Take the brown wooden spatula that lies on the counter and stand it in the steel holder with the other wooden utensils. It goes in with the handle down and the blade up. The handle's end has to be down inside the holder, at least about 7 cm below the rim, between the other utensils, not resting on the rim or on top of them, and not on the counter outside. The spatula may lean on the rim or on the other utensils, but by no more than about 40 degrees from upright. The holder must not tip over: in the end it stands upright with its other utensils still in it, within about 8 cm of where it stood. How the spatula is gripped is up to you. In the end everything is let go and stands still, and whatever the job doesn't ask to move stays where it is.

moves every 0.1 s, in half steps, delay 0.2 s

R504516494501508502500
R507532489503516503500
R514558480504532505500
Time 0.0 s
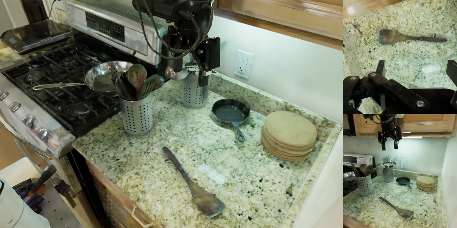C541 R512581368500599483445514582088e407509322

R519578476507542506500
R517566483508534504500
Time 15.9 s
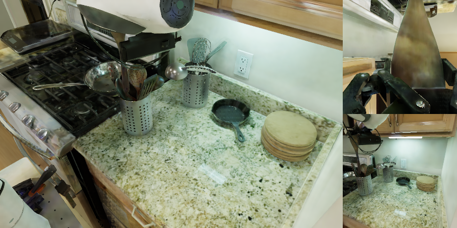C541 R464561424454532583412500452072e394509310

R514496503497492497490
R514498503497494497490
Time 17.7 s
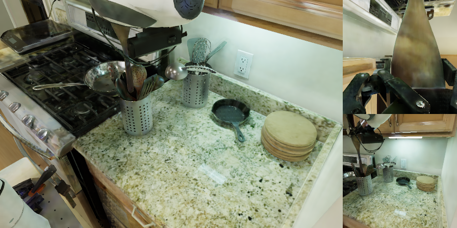C541 R466560425452534581414501448072e397509313

hold
hold
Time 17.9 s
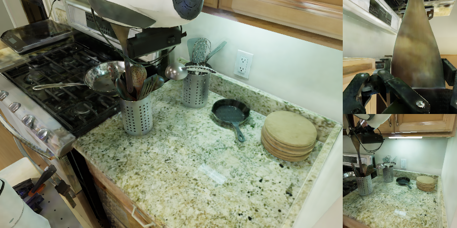C541 R465560424452534580414501448072e397509312

hold
hold
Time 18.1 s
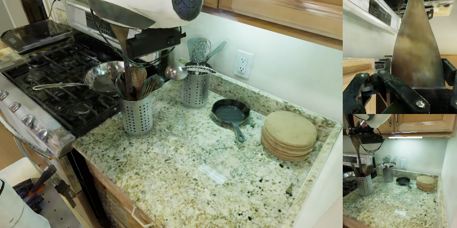C541 R465560424452534580414500448072e397509312

hold
R503516501
R501534502
R503562501
R505584502
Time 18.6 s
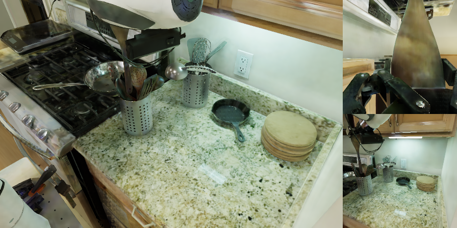C541 R465561424451534580414500448072e397509312

R508572505
R512578509
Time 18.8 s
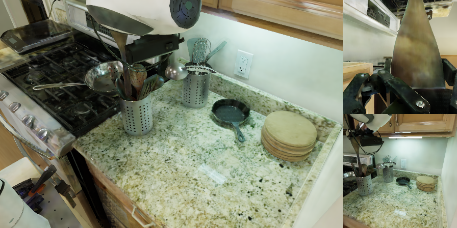C541 R464565424451535580415500448072e397509312

R515582512
R513566512
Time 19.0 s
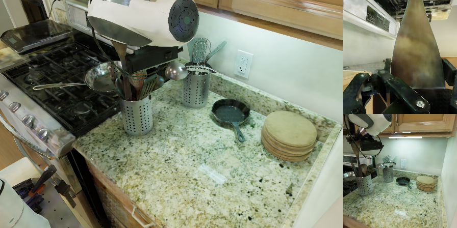C541 R464571423451535580415500448072e398509313

R516574513
R516582513
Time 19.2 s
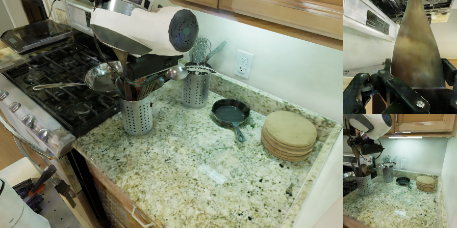C541 R464576423451536580415500447072e399508314

R516566513
R516574515
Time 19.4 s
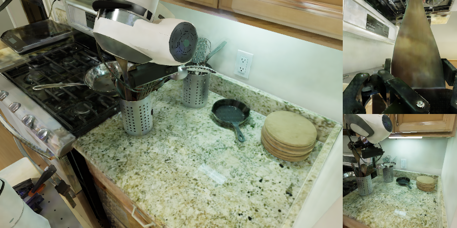C541 R464580423451536579415500447072e401508315

R515590512
R516576513
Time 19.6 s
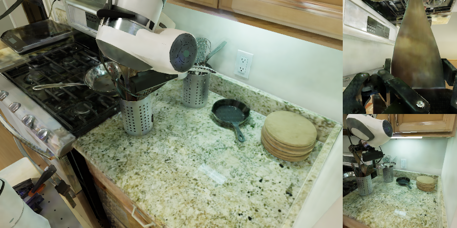C541 R464585423451535580415500448072e403508317

R517570513
R517560513
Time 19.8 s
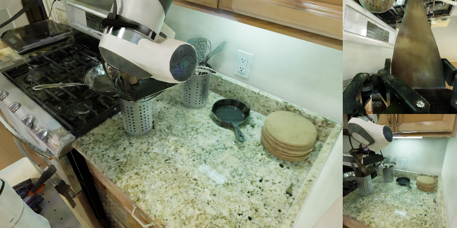C541 R464590423451535580415500447072e405508319

R516554513
R514550514
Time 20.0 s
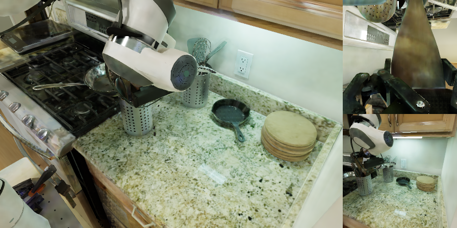C541 R464595423451535580415500447072e407509321

R514542514
R513536512
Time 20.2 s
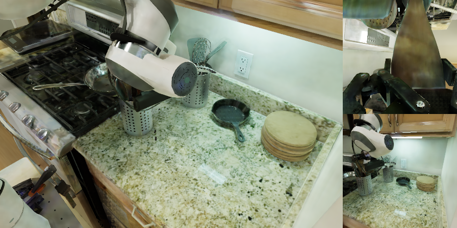C541 R465599423451535580415500447072e409509322

R513532512
R513530512
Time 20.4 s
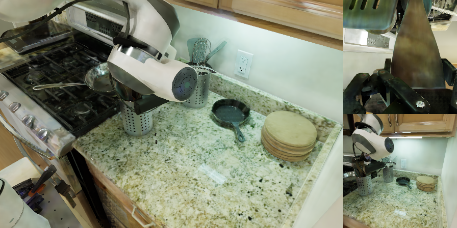C541 R465602423451535580415500447072e411509324

R511530513
R511530513
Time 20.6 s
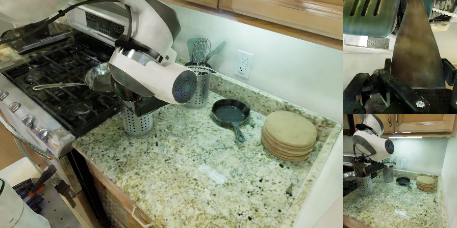C541 R465604423451535580415500447072e412509325

R510524511
R510518511
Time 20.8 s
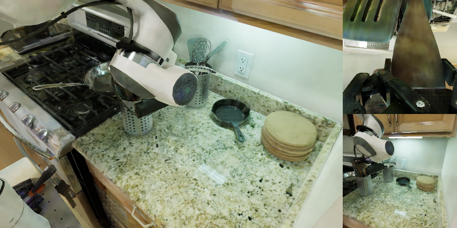C541 R465605423451535580415500447072e413509325

R512514510
R512510510
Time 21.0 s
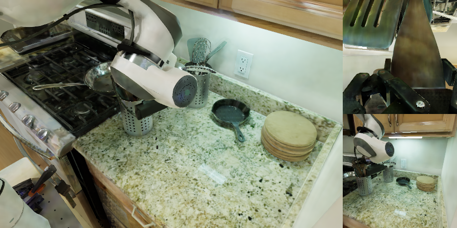C541 R465606423451535579415500447072e414510326

R512510510
R510508511
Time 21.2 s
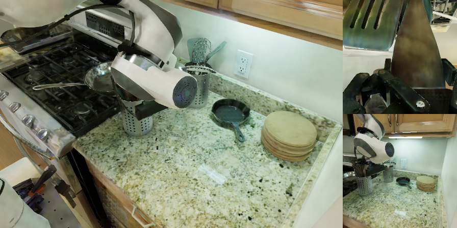C541 R465607423451535580415500447072e414510326

R507506508
R507502506
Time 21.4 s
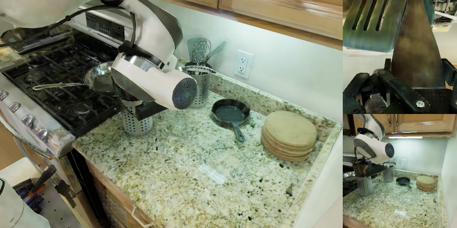C541 R466607423451535580415500448072e414510327

R506498504
R505496502
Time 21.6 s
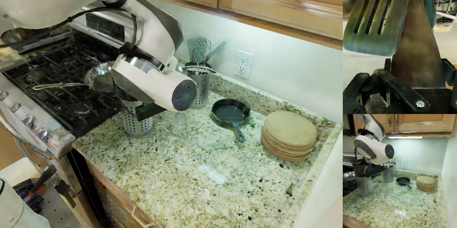C541 R466608424452534581414500449072e415510327

R503496503
hold
